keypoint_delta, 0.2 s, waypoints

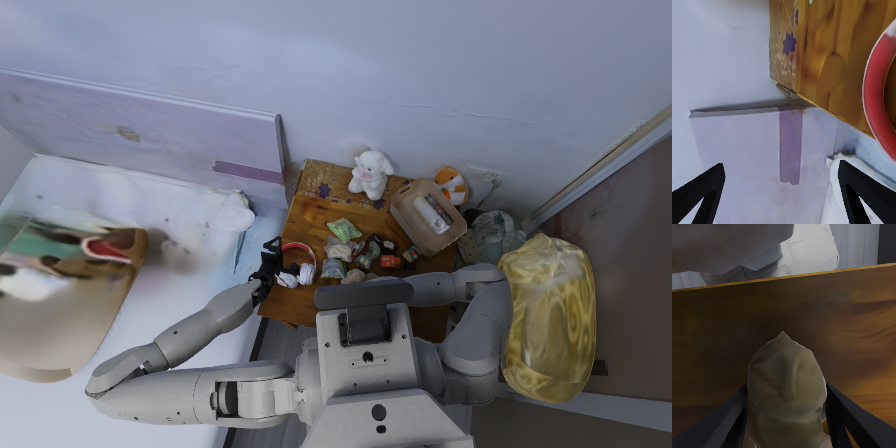R 32 1311 177, -3 99 -11, -94 1 33, 52. L -229 1193 404, 22 43 88, -9 90 -42, 79. Camera 1375, -1 92 38, 100 2 0

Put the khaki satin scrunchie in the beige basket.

R517433522491501504503500506 L500500500500504498500496502
